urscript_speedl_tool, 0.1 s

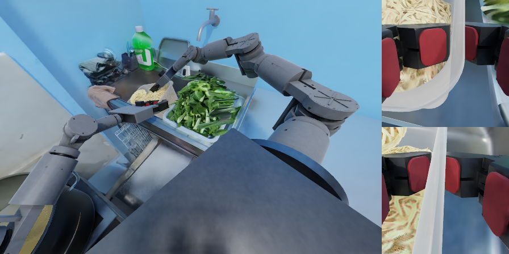R -273 523 850, -62 68 40, 43 -13 89, 3. L -175 479 610, 45 35 82, 89 -22 -39, 2. Base. Head -42 50. Camera 701, 0 76 65, 100 0 0

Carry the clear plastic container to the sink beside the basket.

speedl(in_tool([-0.005, 0.004, 0.005, 0.00, -0.01, -0.03]), a=5) # right
rq_move(254) # right
speedl(in_tool([0.006, -0.001, -0.006, 0.02, 0.01, -0.03]), a=5) # left
rq_move(255) # left
set_base([0.000, 0.000, 0.00])
set_head([0.00, 0.00])
